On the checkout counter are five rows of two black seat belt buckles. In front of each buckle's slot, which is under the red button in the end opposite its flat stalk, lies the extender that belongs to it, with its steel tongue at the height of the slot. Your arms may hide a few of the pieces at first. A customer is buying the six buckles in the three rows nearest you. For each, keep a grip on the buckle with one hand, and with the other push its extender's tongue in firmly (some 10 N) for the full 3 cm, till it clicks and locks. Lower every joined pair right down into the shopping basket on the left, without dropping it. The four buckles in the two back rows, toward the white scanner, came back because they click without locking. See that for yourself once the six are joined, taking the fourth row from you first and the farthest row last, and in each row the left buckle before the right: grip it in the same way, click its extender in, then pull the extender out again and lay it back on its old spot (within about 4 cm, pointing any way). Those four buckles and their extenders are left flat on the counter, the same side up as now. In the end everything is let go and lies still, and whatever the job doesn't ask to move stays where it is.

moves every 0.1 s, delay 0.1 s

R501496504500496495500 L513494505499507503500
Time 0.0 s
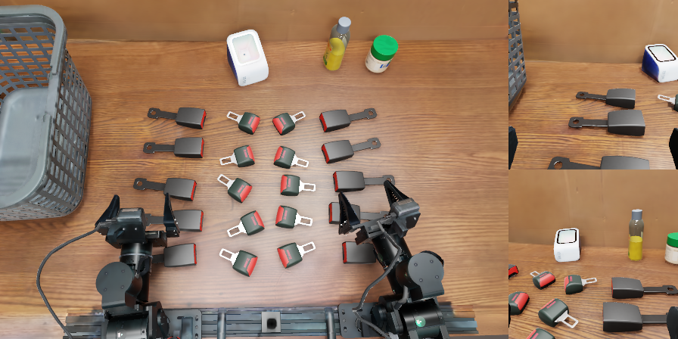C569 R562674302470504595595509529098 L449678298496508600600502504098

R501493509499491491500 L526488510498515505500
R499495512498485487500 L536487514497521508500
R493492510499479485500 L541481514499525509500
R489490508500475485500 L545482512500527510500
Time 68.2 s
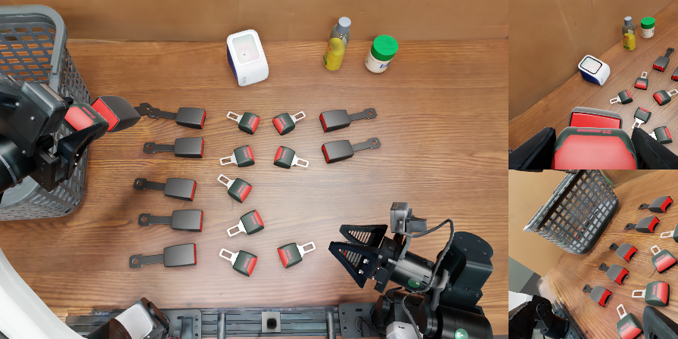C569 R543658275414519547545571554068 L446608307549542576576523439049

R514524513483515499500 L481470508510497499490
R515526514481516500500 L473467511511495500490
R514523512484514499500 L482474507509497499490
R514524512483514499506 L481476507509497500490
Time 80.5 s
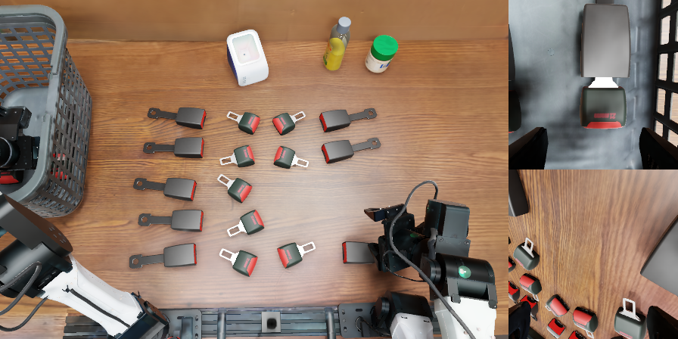C569 R568691285467583545516552416073 L384689325505594532600494502059

R506507498493507500500 L497446485510505502500
R506505498494506500500 L496454488509504503500
R506510495493506500500 L500454489510505503500
R506515491491506501500 L504454486510506502500
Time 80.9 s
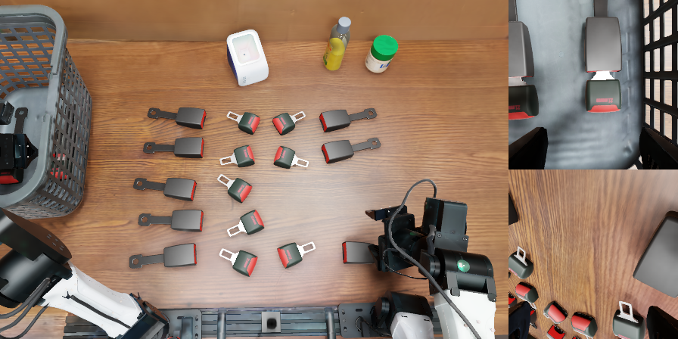C569 R569693285468586541512546412073 L383677322505592538600495498059

R506520488489507501500 L504449484511506502500
R504519488490506501500 L503456487510505502500
R505517488493505500500 L505455487510506503500
R506515487494505500500 L509455485510506502500
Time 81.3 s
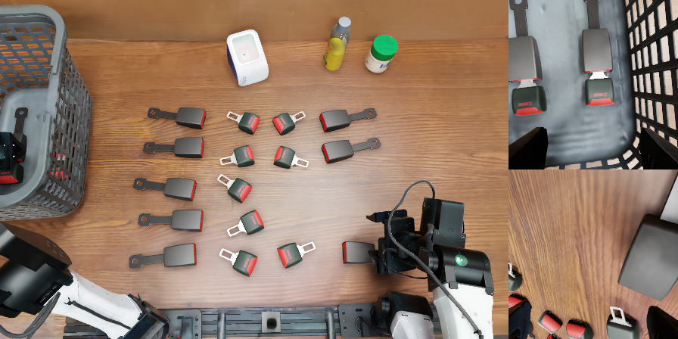C569 R570696283469588536506539408073 L384666319506589544600496493059

R506516485495506500500 L510450483511507502500
R504512488496504500500 L508457486510505502500
R503514490494503501500 L515459487511506502500
R503517492491502502500 L522461485510507501500
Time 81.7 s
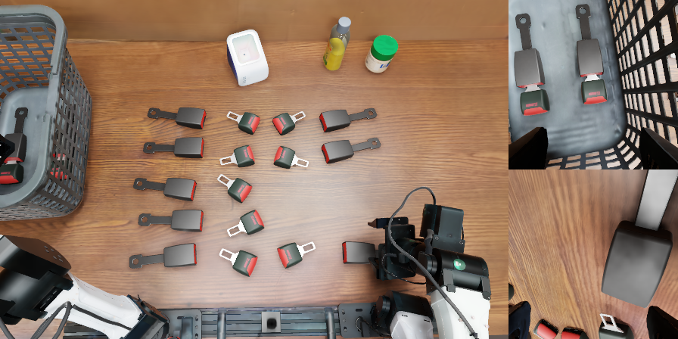C569 R571700280471590534502536407073 L386655316508586550599498487059

R503518492490501502500 L522463485509506501500
R502513495493500502500 L529468487509507501500
R501507498496500501500 L538476487508508500500
R501505500496500501500 L547483486506509497500
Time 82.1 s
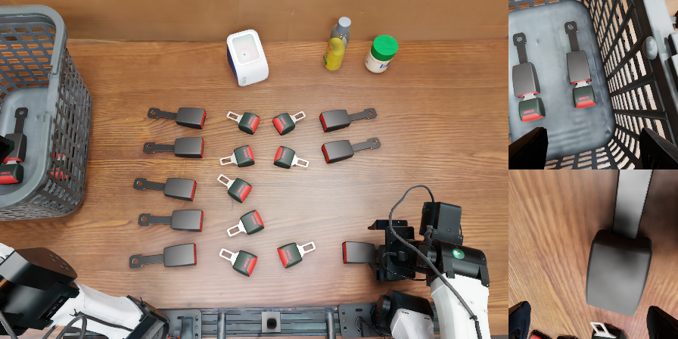C569 R572704278470592526499526404073 L392646313510582556598500481059

R501504500 L550490486505510497500
R501502501 L551494487504511497500
R501499502 L550497487504511497500
R501499503 L536497490504508498500
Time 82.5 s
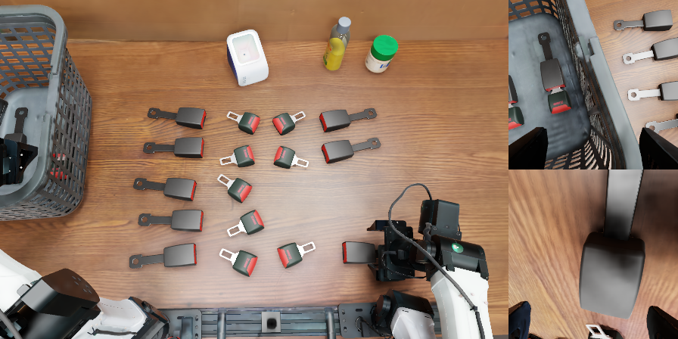C569 R572705277469592522498522403073 L406642310516580558596501472059

R501499503 L536501489504507497500
R501499502 L539506488503508496500
L547508486502509496500
L536504489503507497500
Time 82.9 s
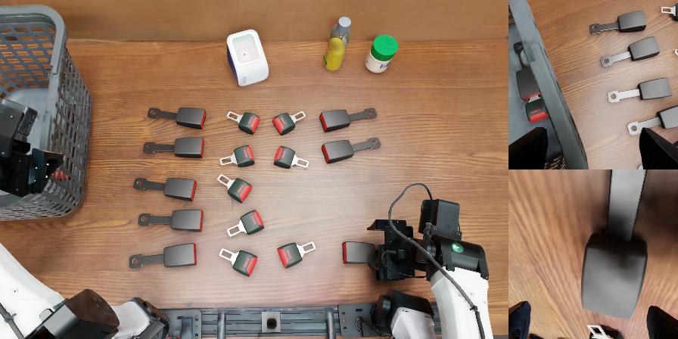C569 R572705278469592522498523403073 L418643307522578558593500464059

L535508488503507496500
L536515487502506495500
L543519485501508494500
L533513488501505495500
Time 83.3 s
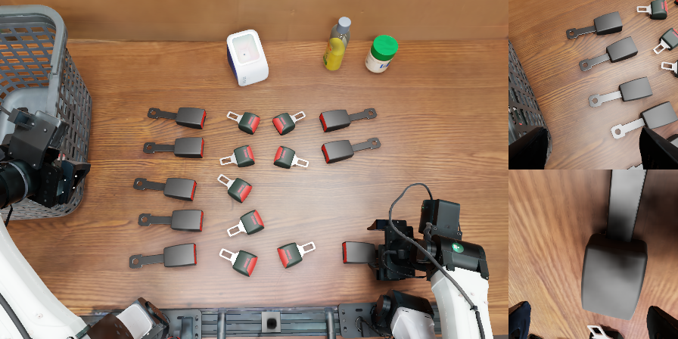C569 R572705278469592522498523403073 L429646304527577558590501457059

L533514488501505495513
L535519487500506495513
L542523484500507494507
L531516487500504495500
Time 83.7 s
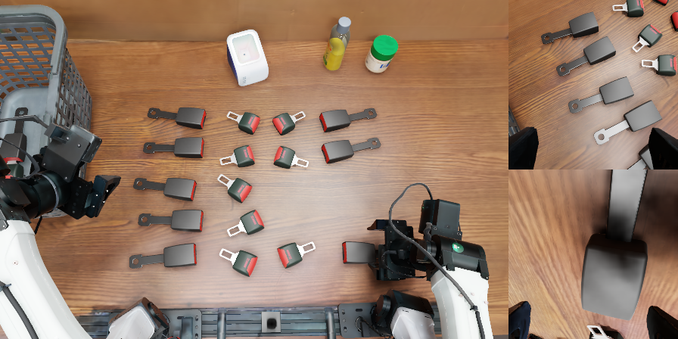C569 R572705278469592522499523403073 L439650302533575557586502449071

L530518486499504495500
L532522486499505495500
L538528483498506495500
L528521486498503496500
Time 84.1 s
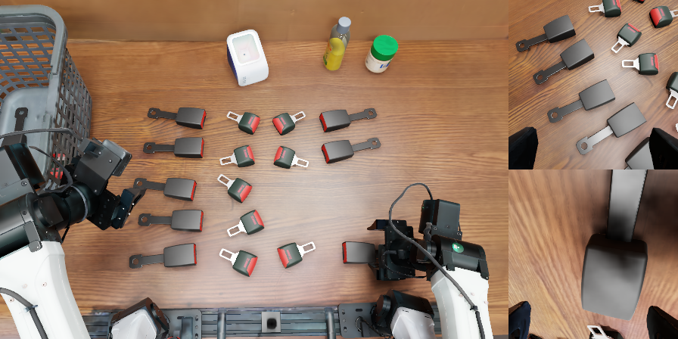C569 R572705278469592522499523403073 L450655299538574556581502442072

L527522486498503496500
L529525486498503497500
L535530483497505496500
L524524485496502497500
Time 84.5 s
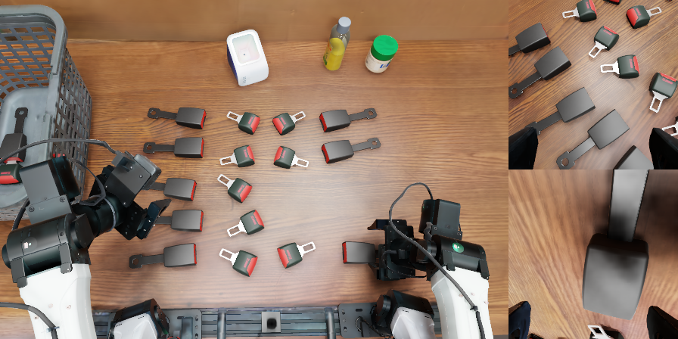C569 R572705278469592523499523403073 L460660296544572554576503435072

L524525486496501497500
L527527487497502497500
L533531483496504497500
L522525486495501497500
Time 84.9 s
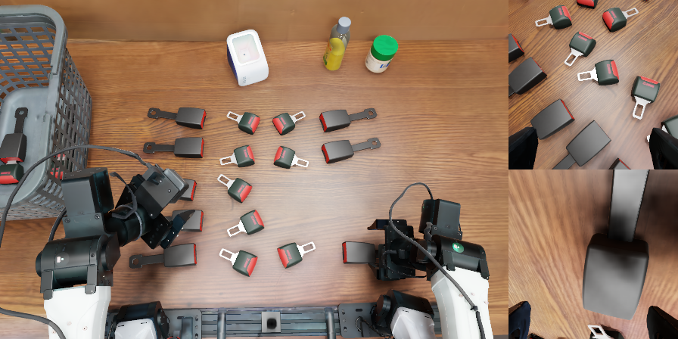C569 R572705278469592523499523403073 L471666293549569552570504429072

L521526487494500498500
L524528487496501498500
L530532484496503498500
L519528487495500499500
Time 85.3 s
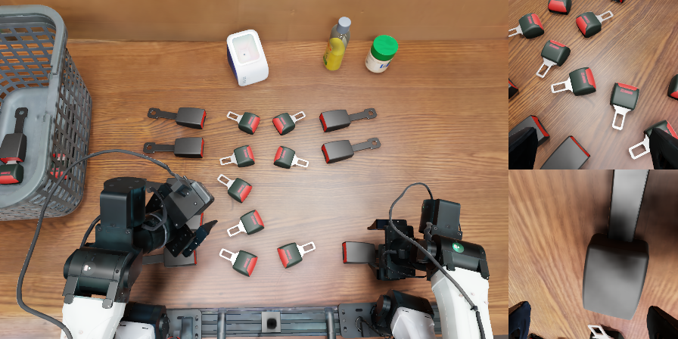C569 R572705278469592523499523403073 L482671290555568549563504423072

L518529489494499500500
L521531489495500500500
L526536487495502500500
L515531489494499501500
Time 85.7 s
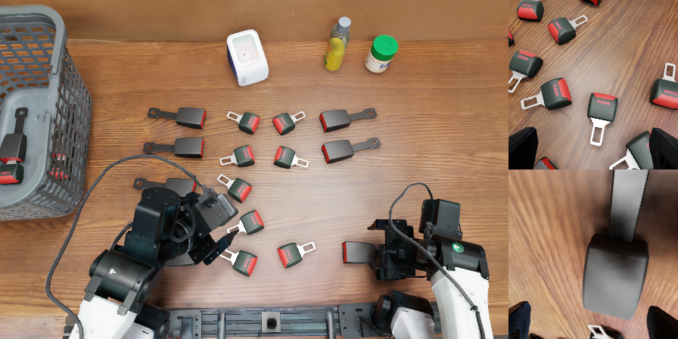C569 R572705278469592523499523403073 L492676287560566545557503418072

L515531490494499502500
L520533490496501502500
L525537487496502502500
L513533489495500503500
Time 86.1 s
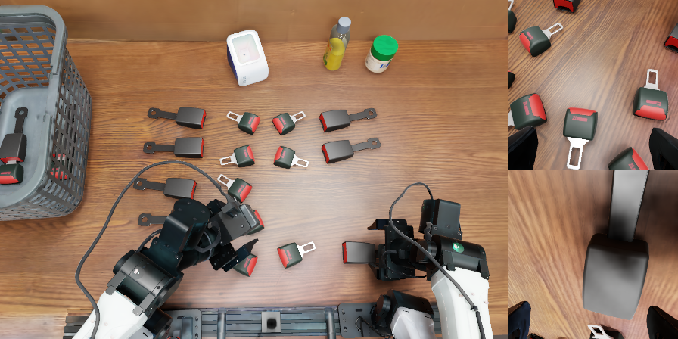C569 R572705278469592523499523403073 L502682284565564541551503414072

L513533490496499503500
L519531491498501502500
L524537487497503503500
L511534489496501504500
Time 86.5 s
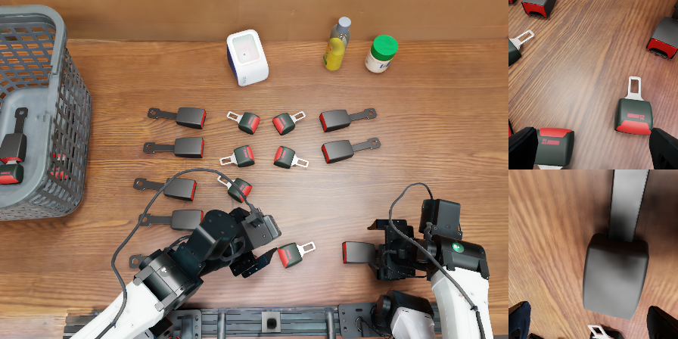C569 R572705278469592523499523403073 L513688282568563537545504411072

L512532490497501503500
L515529492499502502500
L516531491498502503500
L510531491498502504500
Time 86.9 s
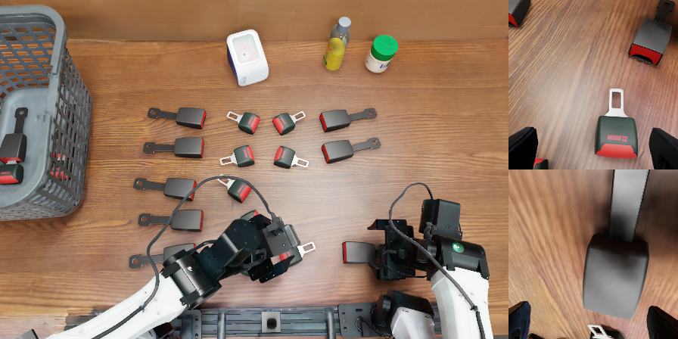C569 R572705278469592523499523403073 L522693279571562533539504408072

L504525493498500503500
L499525495498499504500
L496525496497499505500
L494526496497499506500
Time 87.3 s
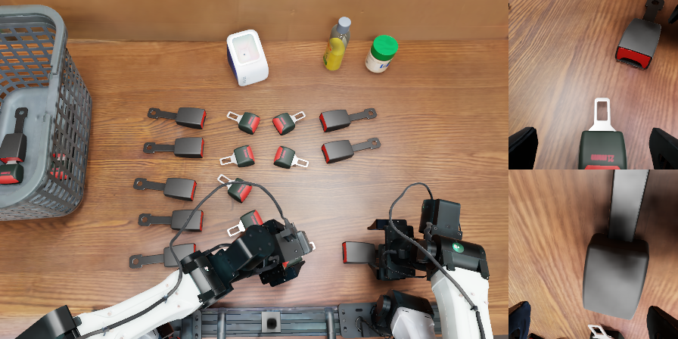C569 R572705278469592523499523403073 L528697277573561530536504407072

L494524496497499505500
L494521497497499504500
L493521497497499504500
L494521496497499505500
